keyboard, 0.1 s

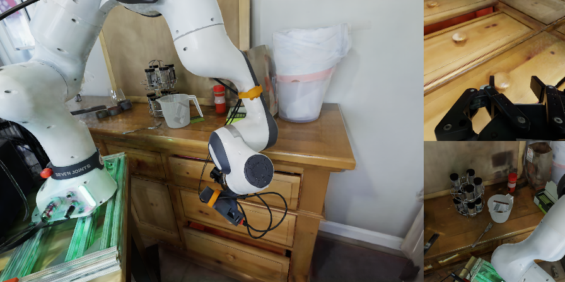R -4 496 594, -25 68 69, -74 -59 32, 61. Camera 344, -4 46 89, 100 9 0

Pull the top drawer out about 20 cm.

> x1
